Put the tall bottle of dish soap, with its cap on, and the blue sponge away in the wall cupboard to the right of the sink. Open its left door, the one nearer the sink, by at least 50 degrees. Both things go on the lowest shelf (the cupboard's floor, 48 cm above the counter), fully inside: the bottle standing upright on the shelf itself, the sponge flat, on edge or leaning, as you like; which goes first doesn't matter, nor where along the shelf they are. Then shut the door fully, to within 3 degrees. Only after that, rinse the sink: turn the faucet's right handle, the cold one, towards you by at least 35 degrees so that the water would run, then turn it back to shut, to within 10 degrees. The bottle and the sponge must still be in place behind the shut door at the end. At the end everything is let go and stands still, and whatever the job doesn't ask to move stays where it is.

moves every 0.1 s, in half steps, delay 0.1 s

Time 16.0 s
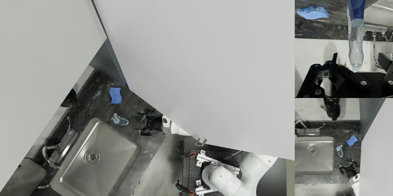C581 R485813268406532513486500401088e649775255

R506498501
R508500505
R508500505
R508500505
R505500504
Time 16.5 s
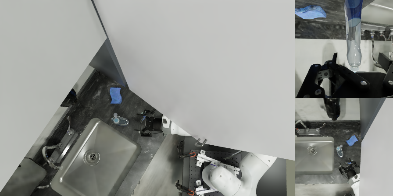C581 R485813268406531513486499401088e649776256

hold
hold
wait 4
R487504501
R473508503
R444518505
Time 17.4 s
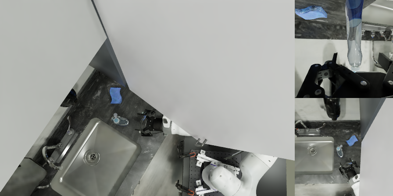C581 R485813267406531513487499401088e647776256

R418526512
R392536516
R378540520e393574544
R381542521e396582537
R390542520496502505500
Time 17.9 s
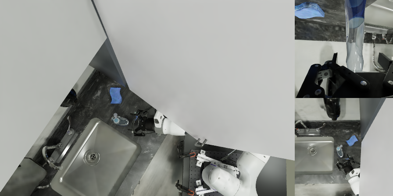C581 R471816268407534513487502401088e637778261

R411538520496502505500
R430534520496504505500
R453526520496504505500
R470520516e474540504
R481518514e483530503
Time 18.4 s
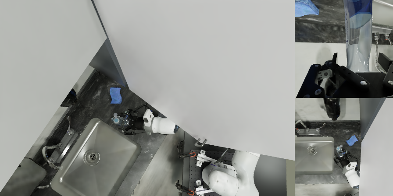C581 R460820269406533512487500401088e626784264

R485516510
R485514507
R484514505
R486512504
R488508503
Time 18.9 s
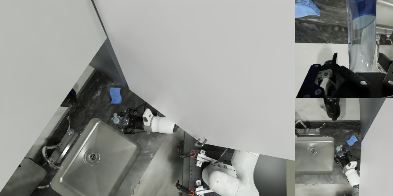C581 R459821270406532513487501401088e625786264

R492504503
hold
hold
R504496502
R503496501
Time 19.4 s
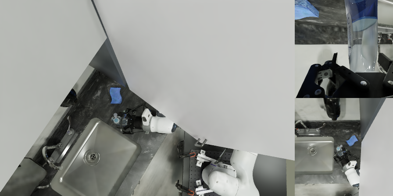C581 R458822271406531513486499401088e624789264

R503496501
R503496501
R503496501
R503496501
R504496500
R504498500
R504500500
R504500500
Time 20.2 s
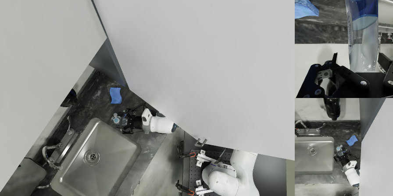C581 R458821271406531513486499401088e624789264

R504500500
R503500498
R503502498
R502502496
R503502498
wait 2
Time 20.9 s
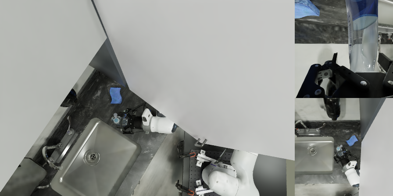C581 R458821271406531513486500401088e624788264

hold
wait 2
R499502498500500500460
R499502498500500500460
R499502498500500500460
R500502500500500500460
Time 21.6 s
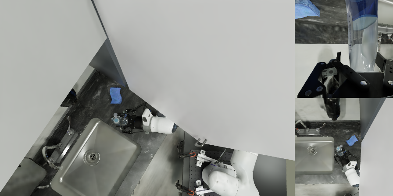C581 R459821271406532513486500401065e625788264

R500502500500500500460
R500500500500500500460
R501500502500500500460
R501500502500500500460
R504486502500500500460
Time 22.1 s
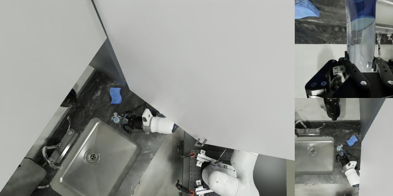C581 R459822270406532513486500401044e625787264

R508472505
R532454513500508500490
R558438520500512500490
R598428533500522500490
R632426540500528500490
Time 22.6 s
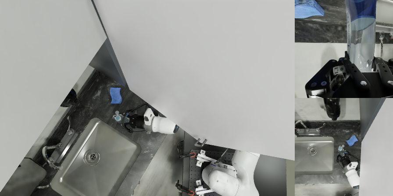C581 R464817274407532518481500402043e633785261

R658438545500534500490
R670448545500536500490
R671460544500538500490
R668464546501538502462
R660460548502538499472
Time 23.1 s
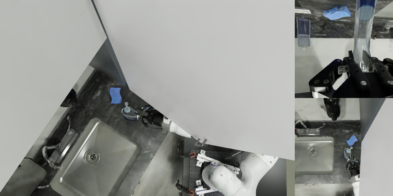C581 R495809286414532539458499409021e657781251

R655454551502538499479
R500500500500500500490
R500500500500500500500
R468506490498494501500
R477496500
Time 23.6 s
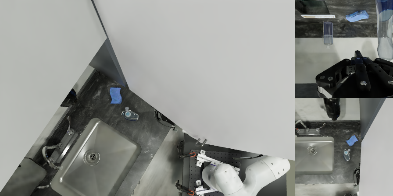C581 R508808289419533548449499414000e671779240

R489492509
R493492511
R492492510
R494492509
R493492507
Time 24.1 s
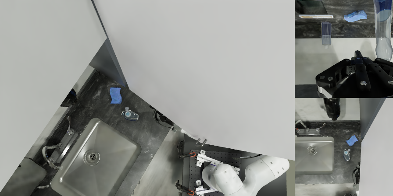C581 R508808290419533548449499414000e669779241

R490492504
R491492501
R494494499
R496494498
R501494497
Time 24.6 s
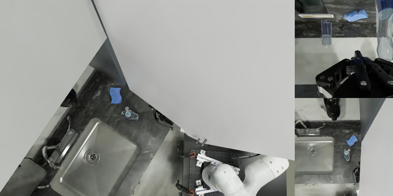C581 R507807290419532548449499414000e669779242

R502496499
hold
hold
hold
hold
hold
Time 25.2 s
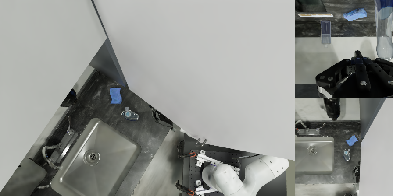C581 R507807290418532548449499414000e669779242

hold
hold
hold
hold
hold
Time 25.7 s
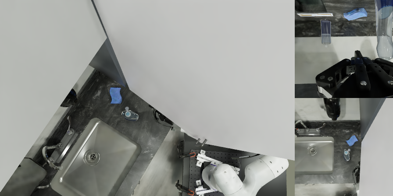C581 R507806291418531548449499414000e669779242

hold
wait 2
R509502480502492499540
R515504464502486499540
R520516445503478498540
R522528434505472497540
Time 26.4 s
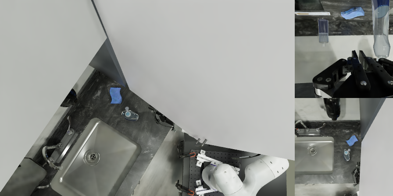C581 R508806287415529543454498411022e669780241

R498542433508462497540
R473552439511454498540e465504534
R442550461508456497540e432498561
R417546481502460496537
R396534499498472497528
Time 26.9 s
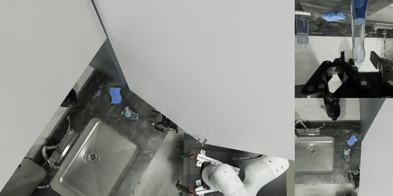C581 R505813275406527522477501403070e666781244

R389526511500480496518
R390522517500488496509
R396520523500494496500
R403520526
R405522529e416542539
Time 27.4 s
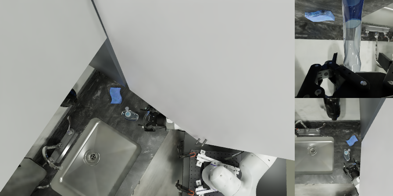C581 R486818275405528513487501401088e649783256

R417522529e428546531
R427520527
R450516522
R470510519
R483504518
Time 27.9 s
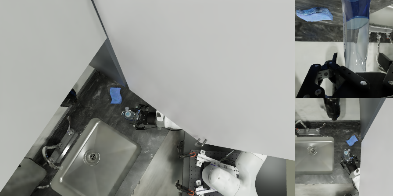C581 R476821277405528512487501401088e640788260

R489500516
R489500516
R491500515
R490498511
R492498505
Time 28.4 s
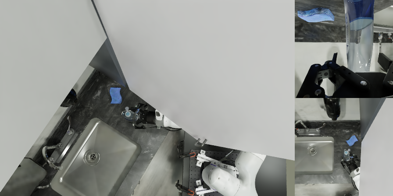C581 R475821279405529513486500401088e639789260

R492498503
R494496501
R498496501
R501496502
hold
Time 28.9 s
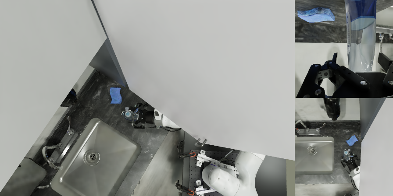C581 R474821279405529514486500401088e638789261

hold
hold
R503498501500500500460
R503498501500500500460
R503500501500500500460
R503500501500500500460
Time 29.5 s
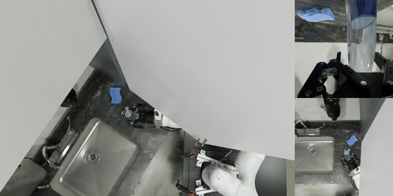C581 R474821279405529514486500401065e638789261

R503500501500500500460
R503500501500500500460
R504500500500500500460
R503500498500500500460
R506486499500502500460
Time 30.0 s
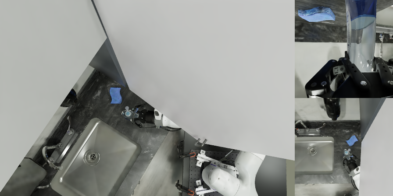C581 R474821279405529514486501401044e639789260

R510472501
R530452507500510500490
R551432510500516500490
R590418519500528500490e602460455
R624416524498538501490e630458433
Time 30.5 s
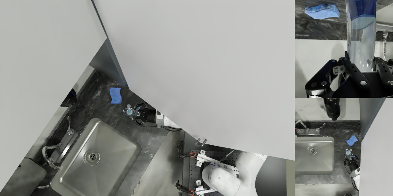C581 R479815283406528521479501402043e646788257

R652424527500546500490
R666434528499552498490
R669442529499554498490
R665446526502554499490
R657440532502552499490
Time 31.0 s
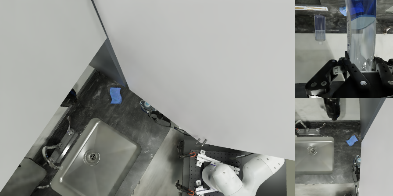C581 R508802293418529549449500414043e669784241

R650434536503550501490e586420382
R636420547503546501490e565402393
R626414553502544499490
R603402563498538497490
R583394568498532497490
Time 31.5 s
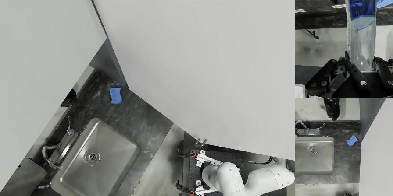C581 R536787306435527571426500433043e683776222

R553380573498524497490
R532370581501520497490
R508358585502516496490
R492350585502512496490
R476342581502510496490
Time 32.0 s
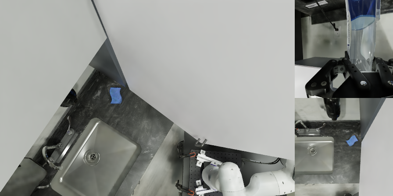C581 R547763320446529579417498444043e682762218

R466336581502510496490
R459332578504510495490
R455328575504510495490
R451326573504510495490
R450324571504512495490
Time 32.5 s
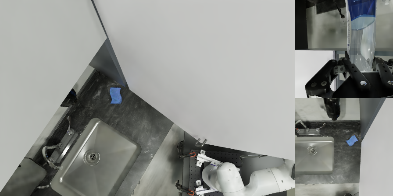C581 R544735333450530582414498449043e673750224

R449322570504512495490
R446320569505512497490
R448330561505512497490
R450342555505510497490
R458370543505510497490
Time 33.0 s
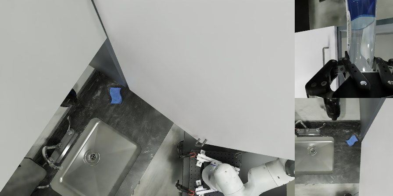C581 R539708344455530584412498453043e659739232

R464392532505508497490e418442509
R473424521505506497490
R481448514505506497490
R484464508505506497490
R483472503505504497490
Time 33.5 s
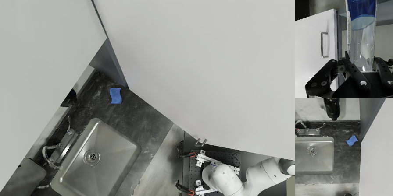C581 R537698348457530585411498455043e651734234

R482476502
R481474500
R483476499
R487482499
R494490501
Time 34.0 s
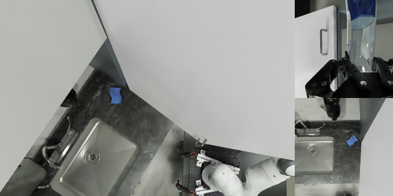C581 R534695348458529586410501456043e649732234

hold
R504502502
R503504501
R502504499
R501504497
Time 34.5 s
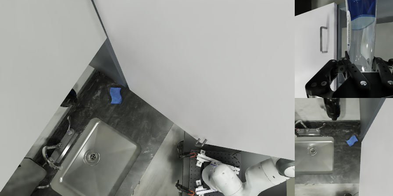C581 R534694349459529587410502457043e647731233

R501502497
R501502497
R501502497
R501502497
R500502496
R500502496
R498502497
R497502495
R497502495
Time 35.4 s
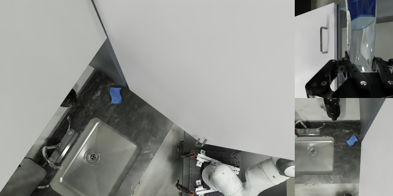C581 R535695349458529586410500456043e647731234

R498502497
hold
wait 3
R488500510
R473500524500498500490
R441500549500496500490
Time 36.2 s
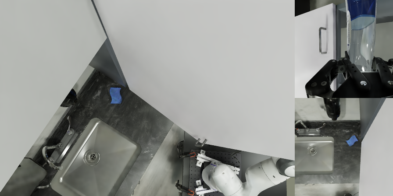C581 R533695348458529586410500456043e645732235

R414498573500494500490
R391492594502492499490
R381484603505492497490
R381476608507492496490
R386472607507492496490
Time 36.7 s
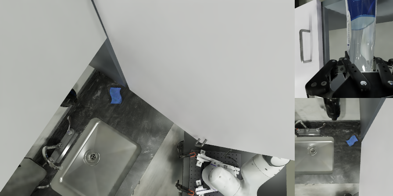C581 R515699361453530583413498451043e629735244

R405476597505492497490
R420482588505494497490
R446498569503496498490
R465510553
R485512536
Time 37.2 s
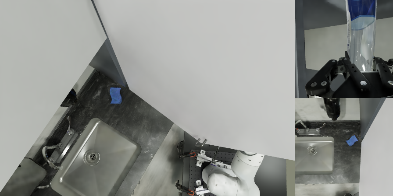C581 R499701373449531581415498447043e608741252

R496508524506500499490
R502508518507500496490
R501508513506502494490
R501508513506502494490
R503508512505502492490
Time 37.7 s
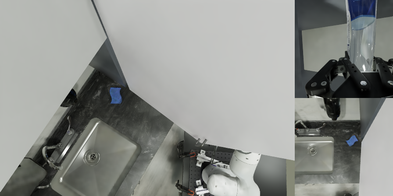C581 R499701375448529580416497447043e605743253

R502508511503502493490
R503508512503502493490
R502508511503502493490
R502506511503502493490
R501506509
R501506506
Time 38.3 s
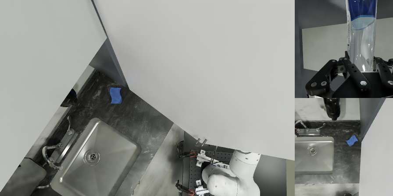C581 R499701376449528581416500446043e604743253

R503506505
R502506503
R501506502
R503506501
R502506499
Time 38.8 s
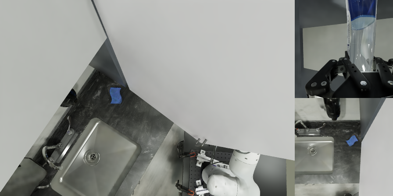C581 R499701376449528581415501447043e603743253

R502506499
R502506499
R502506499
R502506499
R502506499
R502506499
R502506499498502501540
R502506499498502501540
R502506499498502501540
R499496494499500503537
R500484481500498504528
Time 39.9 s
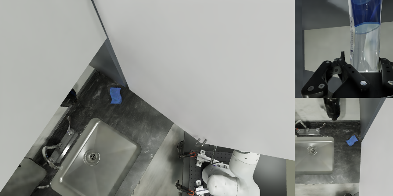C581 R500704378451530582415502448070e604743253

R503480475500498504518
R509482469500498504509
R514486465
R521486458
R524486452
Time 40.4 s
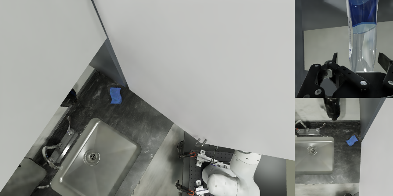C581 R501703375450530581415500447088e608742252

R535486431
R544488416
R556490397
R561496383
R561510386
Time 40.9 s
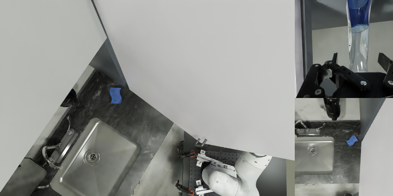C581 R509700364449529581415499447088e623738249

R556524394
R561558398498498497500
R569584400498496497500
R580608398495494496500
R586622396496492498500
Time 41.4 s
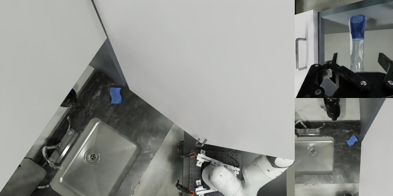C581 R522710350452532582414502449088e644735239

R588630395496490500500
R585634395495488503500
R580636393495486503500
R575634394495484503500
R565636393493486504500
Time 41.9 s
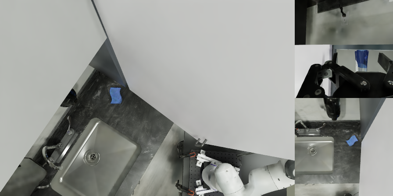C581 R540737338452538579415503447088e665741226

R556638394493486504500
R541644396493488504500
R529648399493488504500e567560437
R512652403494490506500
R500652406493492504500
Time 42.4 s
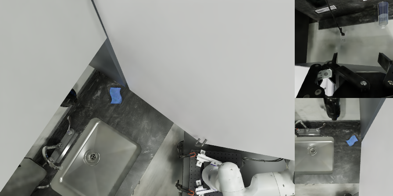C581 R550766324451543576417503445088e678750216

R485652408492494505500
R474650410492494505500
R461646416492494505500
R456646422492496505500
R438642428492500505500
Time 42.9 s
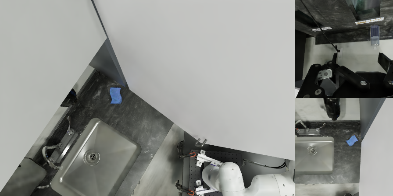C581 R548798312451548573418503443088e681757217

R424638432492500505500
R401628440492502505500
R383620446492502505500
R363604458489504505500
R348590468488506503500
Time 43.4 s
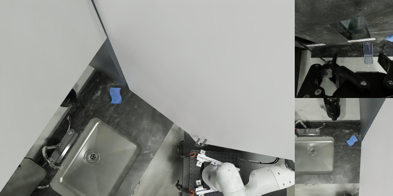C581 R533825302455553572416502446088e672766233

R332570485489508502500
R323556496489510502500
R317542506489510502500e315524619
R316534512488512500500e305518596
R319524519486512500500
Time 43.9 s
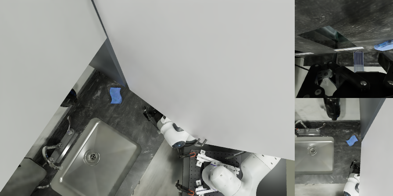C581 R502836300460556573413502451088e645773256

R321516523485514498500
R323508526485514498500
R323506526482514497500e308518517
R338504524482514497500e324516502
R351500525482512497500
